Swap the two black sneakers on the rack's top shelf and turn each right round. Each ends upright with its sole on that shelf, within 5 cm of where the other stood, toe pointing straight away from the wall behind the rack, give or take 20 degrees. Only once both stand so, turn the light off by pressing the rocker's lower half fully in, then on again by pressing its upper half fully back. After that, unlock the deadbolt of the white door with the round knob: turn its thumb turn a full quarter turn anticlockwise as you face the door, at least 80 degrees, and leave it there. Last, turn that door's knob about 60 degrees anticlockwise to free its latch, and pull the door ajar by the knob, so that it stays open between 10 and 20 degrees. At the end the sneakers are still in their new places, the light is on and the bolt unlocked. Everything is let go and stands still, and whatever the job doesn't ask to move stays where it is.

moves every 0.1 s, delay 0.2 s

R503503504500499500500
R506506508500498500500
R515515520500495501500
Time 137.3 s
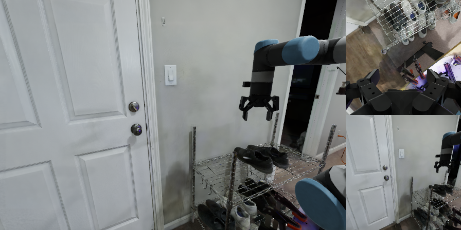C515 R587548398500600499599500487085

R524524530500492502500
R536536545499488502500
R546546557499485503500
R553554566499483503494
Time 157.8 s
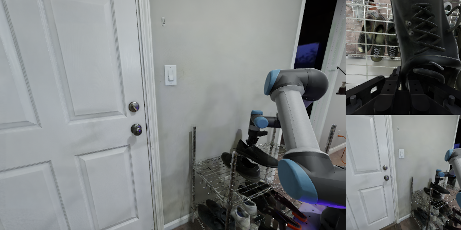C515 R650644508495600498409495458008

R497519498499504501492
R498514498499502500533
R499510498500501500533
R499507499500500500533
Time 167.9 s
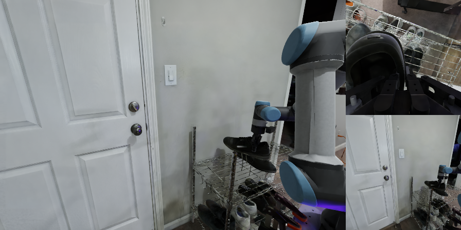C515 R631615458493600493433490427008

R586498555499432500493
R583500560499431500493
R577501566499430500493
R572501571499429500493
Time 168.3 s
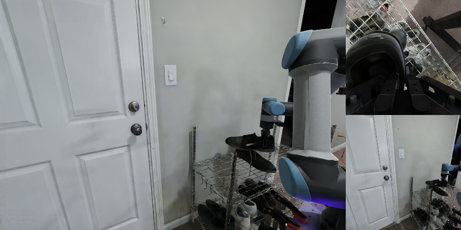C515 R650613468498600490474490404008

R564501574499428500493
R557502577499427500493
R548502577499426500493
R541503577499426500493
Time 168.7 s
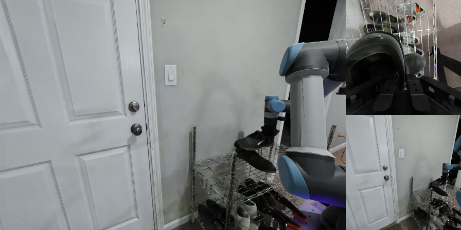C515 R670612487505600491540490409008

R532503573499426500493
R524503570499426500493
R516505564499425500493
R510507560499425500493
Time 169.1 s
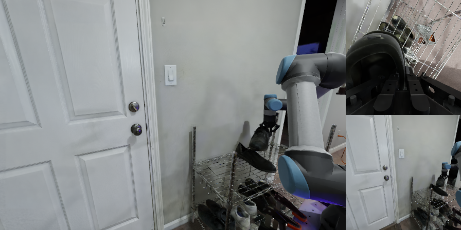C515 R679612503509599495581490443008

R506518552499430500493
R505528545499434500493
R504545535500448500493
R504559526500459500493
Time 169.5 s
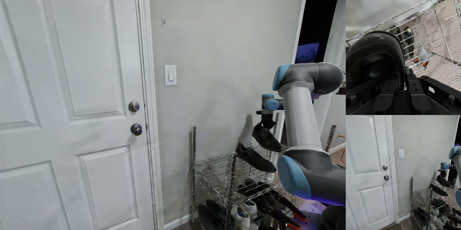C515 R684613518511599500599489500008

R502571517500474500493
R500579510500484500493
R499577505500492500493
R499572502500496500493
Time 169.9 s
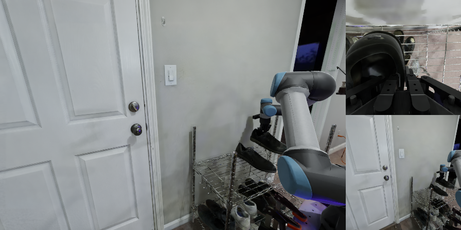C515 R685625525510599504593489536008

R498559500
R498549499
R497536498
R497526498
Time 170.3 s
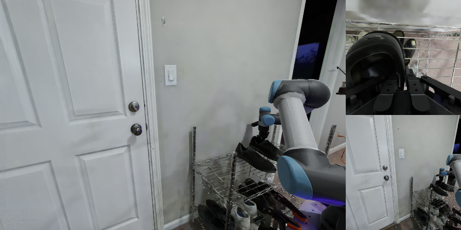C515 R686641526510599505591488541008

R497517498499500501539
R498511498499500501539
R498508498499500501539
R498506499499500501539
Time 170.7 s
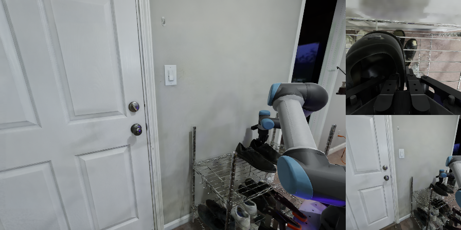C515 R685647526510599505591489541008

R498505499499500501530
R498505499499500500515
R498504499
R499502499
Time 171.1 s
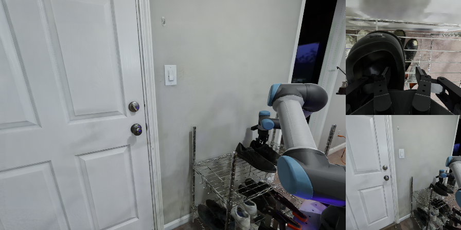C515 R685648526510599505591489541047

hold
hold
hold
R499495500
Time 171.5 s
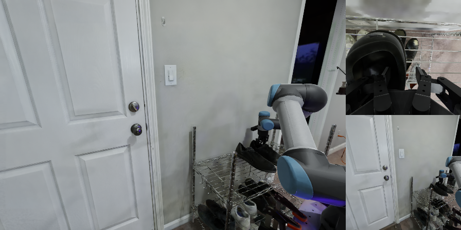C515 R685649526510599504591490541047

R499492500
R498479499
R497466499
R495445496
R492429494
R487415486501500500493
R482407478501500500493
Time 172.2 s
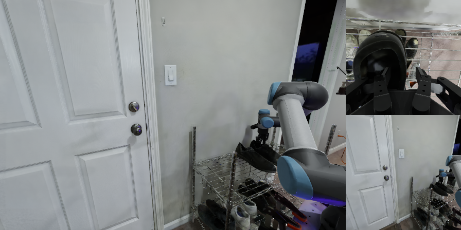C515 R684643525510599504591490541047

R473406467502500501485
R465408458503500501485
R453413453506500503483
R443418450510499505485
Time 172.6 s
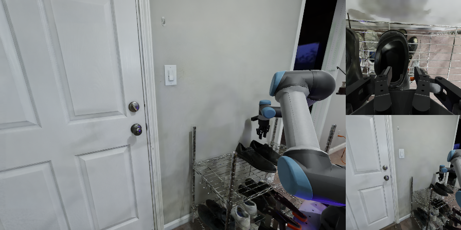C515 R680623521510599504591490541041

R431424452515499508487
R421429455519499510490
R414433459523499512492
R408435462525499513494
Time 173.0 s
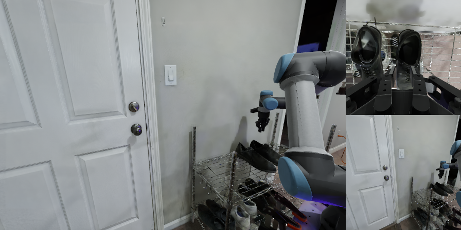C515 R665602509505599513591490540025

R406436464527498514494
R404436464528498514495
R403436465528498514495
R403436464528498514495
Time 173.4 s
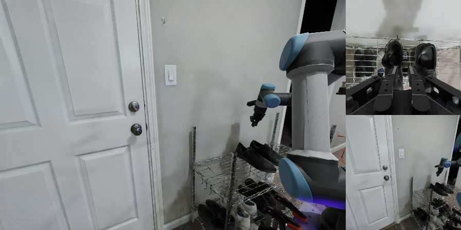C515 R646589501496595530592491539019

R403436464528498515495
R403436464528498515495
R403436464528498515494
R403436463528498515495
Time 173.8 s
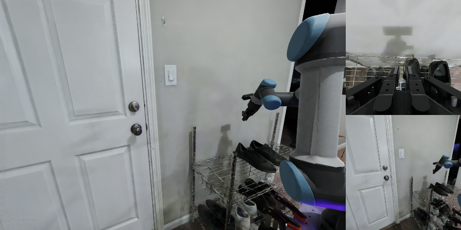C515 R623575494486585551592492539015

R403436463528498515494
R403435462528498515495
R403435462528498515494
R404435462528498515495
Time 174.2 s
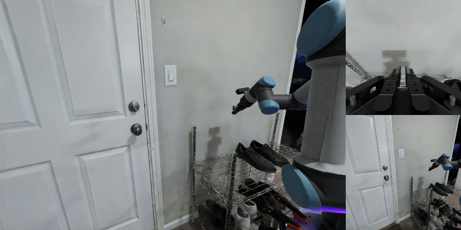C515 R599560486476569569592494538010

R404435462528498515495
R404435462527498515500
R404436463526499514500
R404438465525499513500
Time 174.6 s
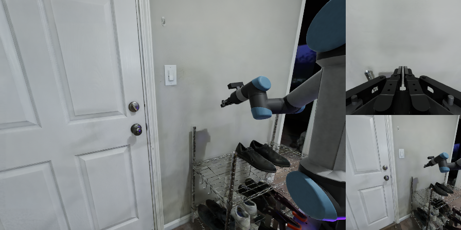C515 R576545479468548582592496538004

R404438468522499512500
R403438470520499511500
R403438473518499510500
R402439475517499510490
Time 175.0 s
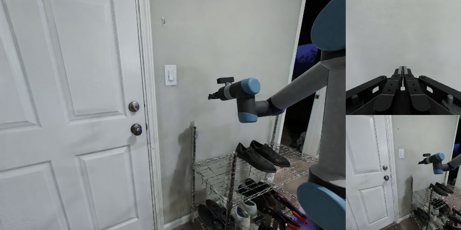C515 R549529470463524590592497539003

R405441479515499509498
R408444484514499508498
R416450493511499506498
R423455502509499505500
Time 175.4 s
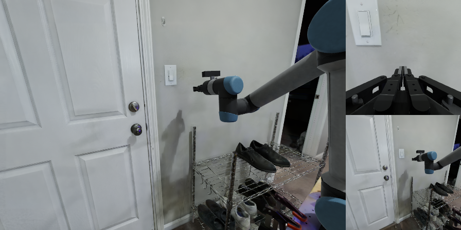C515 R529516466461511592592499539002

R435463514506500504500
R444470524504500503500
R456477528503500502499
R464482529
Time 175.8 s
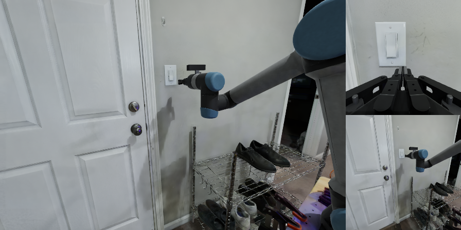C515 R510506467460502592592500540001

R474487524
R482490519
R489493512
R494496507
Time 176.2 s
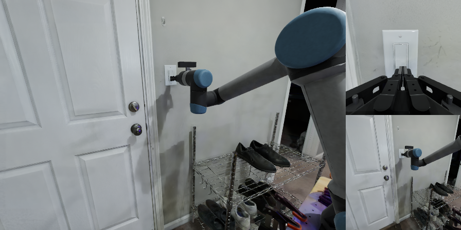C515 R501501473460500592592500540001

R497497504
R499498502
R499498501
hold
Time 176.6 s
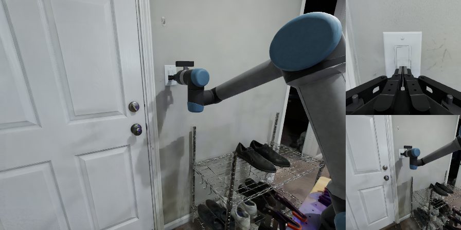C515 R499500476460500592592500540001

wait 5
R500501501
R500501502
R499501502
R499500503
R499500504
R499500504
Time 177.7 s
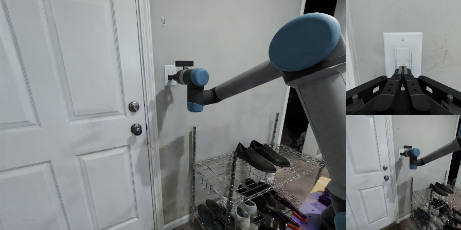C515 R498500476460499592592500540001

R499500504
R499501505
R499501505499500499499
R499501505
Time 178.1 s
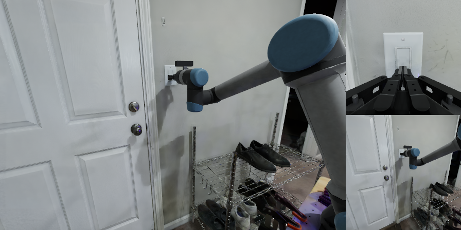C515 R498500477460499592592500540001

R499501505
R499501505
R499500505
R499500505
